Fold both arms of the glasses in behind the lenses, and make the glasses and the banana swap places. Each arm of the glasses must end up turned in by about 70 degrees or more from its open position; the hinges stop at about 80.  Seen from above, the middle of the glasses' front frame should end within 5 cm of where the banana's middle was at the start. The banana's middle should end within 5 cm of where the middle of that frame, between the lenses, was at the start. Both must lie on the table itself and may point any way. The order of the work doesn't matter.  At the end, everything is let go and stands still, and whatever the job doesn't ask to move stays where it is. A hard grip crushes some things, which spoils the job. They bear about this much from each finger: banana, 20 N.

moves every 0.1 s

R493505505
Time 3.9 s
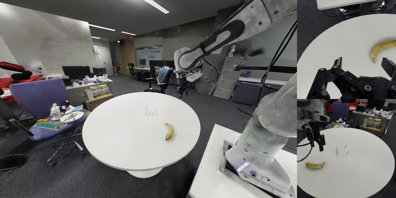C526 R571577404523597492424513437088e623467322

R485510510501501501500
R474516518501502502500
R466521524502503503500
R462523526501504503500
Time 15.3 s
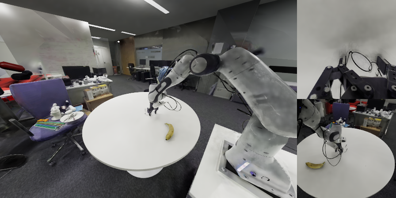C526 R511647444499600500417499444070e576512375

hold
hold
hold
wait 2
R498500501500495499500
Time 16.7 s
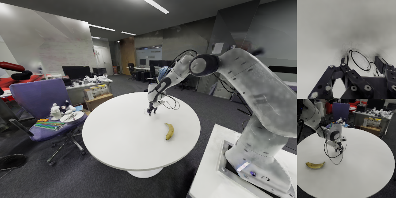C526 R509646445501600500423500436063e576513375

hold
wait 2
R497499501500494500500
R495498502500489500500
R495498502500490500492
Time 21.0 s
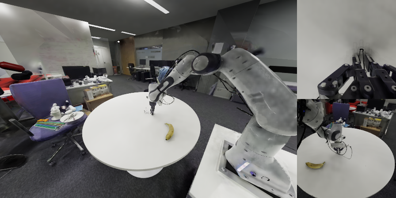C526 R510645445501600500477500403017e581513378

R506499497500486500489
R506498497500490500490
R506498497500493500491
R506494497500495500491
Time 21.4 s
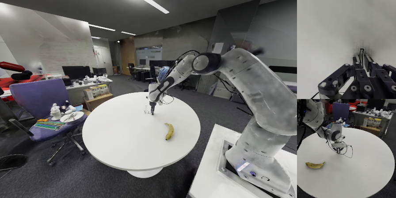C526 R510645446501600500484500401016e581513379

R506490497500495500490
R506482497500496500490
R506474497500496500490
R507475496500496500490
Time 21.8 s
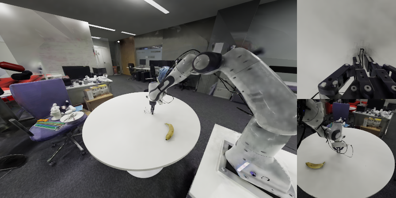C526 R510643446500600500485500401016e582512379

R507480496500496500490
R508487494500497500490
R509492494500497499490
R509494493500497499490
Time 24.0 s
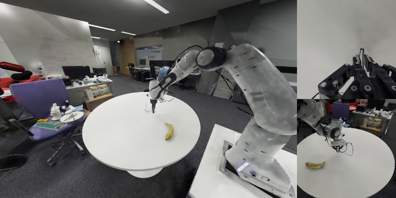C526 R512638444501600500488500401016e584507377

R498501502
R498501502
R499500502
hold
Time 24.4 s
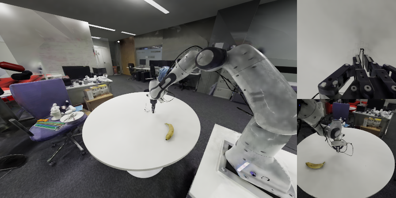C526 R512638445501600500488500401016e584508377

hold
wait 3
R501500490500496500490
R501499480500492500490
R502499465500486500490
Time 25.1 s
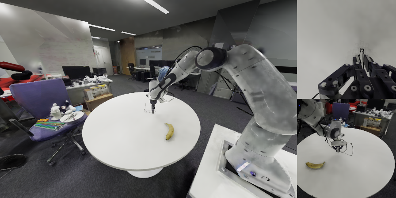C526 R511639443501600500491500400016e584507377

R505497453499483500490
R508493453499484500490
R511489450500484500490
R513487449500483500490
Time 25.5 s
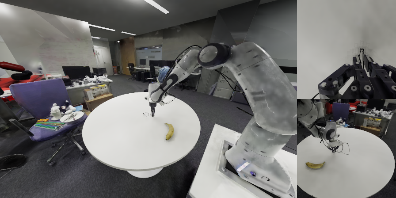C526 R509640431500600499507499400016e584504375

R514488451501484499490
R515488449501483499490
R515488448501482499490
R515489451501484499490
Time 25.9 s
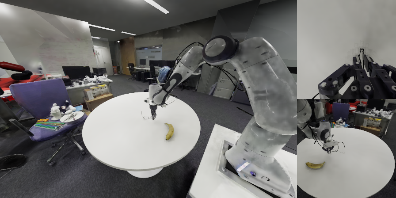C526 R510640418500600499523499403016e585498371

R514489452501485499490
R514490456501487499490
R514490460501489499490
R513490468501491500490
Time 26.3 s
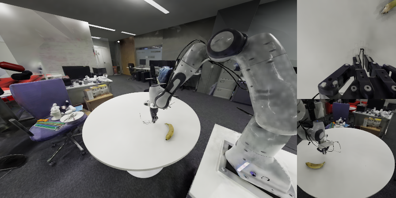C526 R511639406500600499535499406016e586494367

R512496478501494500490
R512501486501496500490
R511505491
R509506493
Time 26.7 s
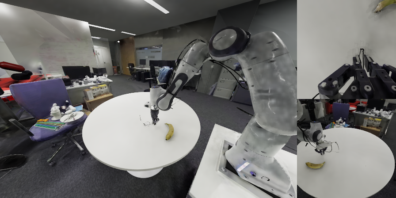C526 R512640402500600499538499408016e586493366

R508507495
R506506497
R505507497
R505508498
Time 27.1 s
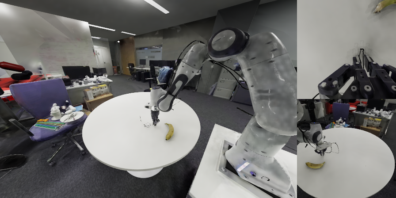C526 R513642401500600499539499408016e586494366

R505509499
R505507499
R504504499
R503502499501501499533
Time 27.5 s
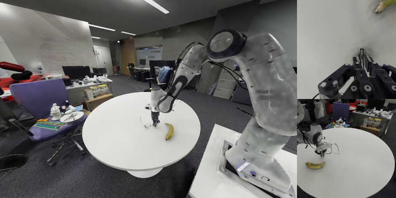C526 R513644401500600499540499408016e585495367

R503500500501501499533
R503499500501501499532
R502499500501501499522
R502499500501501500513
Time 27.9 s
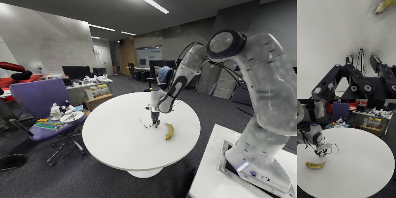C526 R514645401500600499540499408047e584495367

R501498500
R502498499
R502498499
R502498499
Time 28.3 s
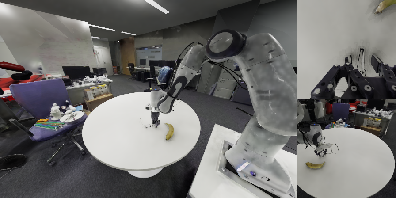C526 R513645401500600500539500408049e584495366

R502498499
R502498499
R502498499
R502498499
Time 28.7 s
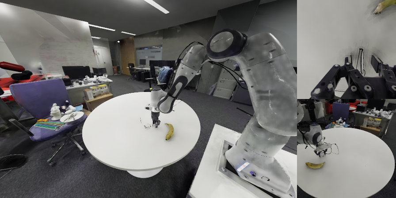C526 R514644401500600500539500408049e584495366

R501499500
hold
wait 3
R500490500
R499479500
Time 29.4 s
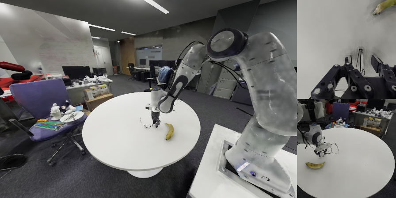C526 R514643401500600501539501408049e585493365

R502461498
R505446495
R524451481498492498520
R541460468497484497520
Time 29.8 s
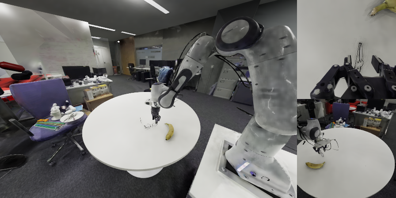C526 R514631401498600503542503409056e590487360

R558477456497472497517
R567489449497464497507
R567495449498458499500
R564497452498456500500
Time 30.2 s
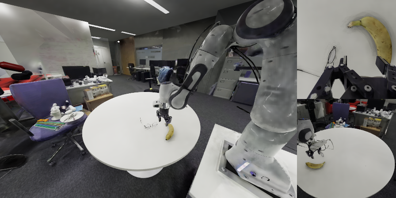C526 R532629387501600501570500429068e599478352

R552496462499459501500
R541495471499462501500
R524493484500474501500
R511493493500485501500
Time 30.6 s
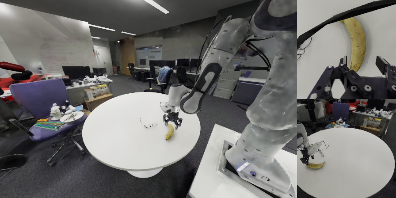C526 R544629378502600500589499455068e604473345

R501494499500492501500
R496495501500495502500
R495496502499497502500
R495497501499498502500
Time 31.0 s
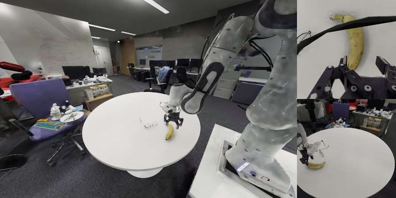C526 R545628378501600500591499459068e605473343

R496497501
R496498501
R497499501
R498499501
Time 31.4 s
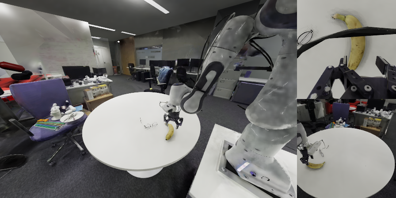C526 R544628378500600500592500460068e605472343

hold
hold
R501506506
R504511511
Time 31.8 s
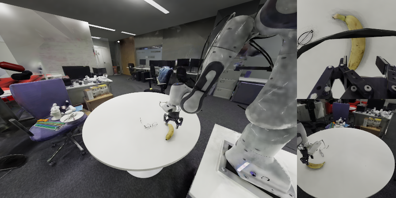C526 R544628379500600500592500460068e605473343

R505524514500499500500
R505537514
R501535507
R497537500
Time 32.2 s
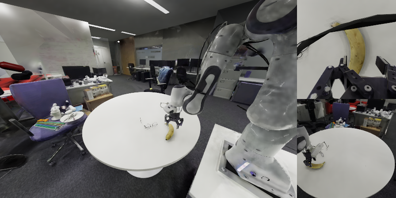C526 R547633383500600501592501462068e604475350

R495536498
R495533498
R496531498
R497524499499501499480
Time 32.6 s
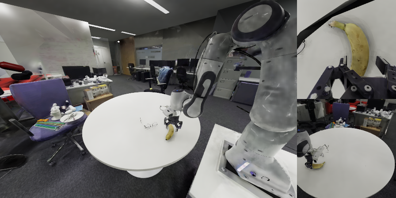C526 R546640382499600500593501462067e600480356

R498517499500501499480
R498512500500501499482
R499509500500501499493
R500508499
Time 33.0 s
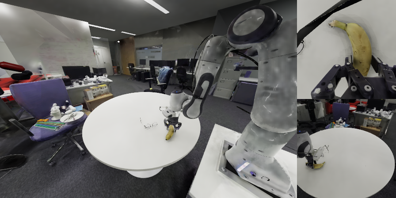C526 R546642383499600500593501462048e598481358

R500508499
R501508498
R500506499
R499504499
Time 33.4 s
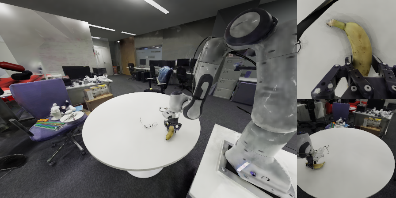C526 R546644382500600500592500462048e597482359

R499501500
hold
R500498501501500500490
R501498500501500500490
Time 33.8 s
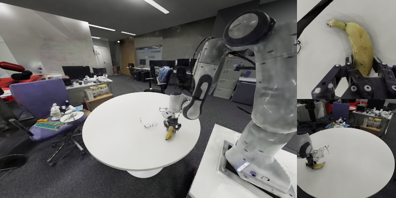C526 R546644382500600500592500461042e597483360

R501498500500500500492
R501498500
R501498500
R501498500
R501498500
R501498500
R501498500
R501498500
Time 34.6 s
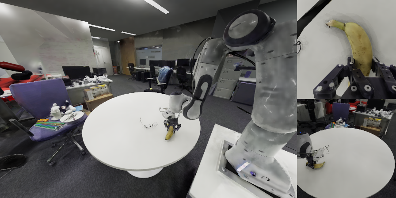C526 R546644382500600500592500461038e597483360

hold
hold
R501495499
R501491499
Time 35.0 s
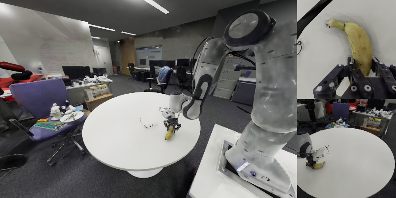C526 R545644382499600499592500461038e598483360

R502483499
R504476500
R506480500
R507486500
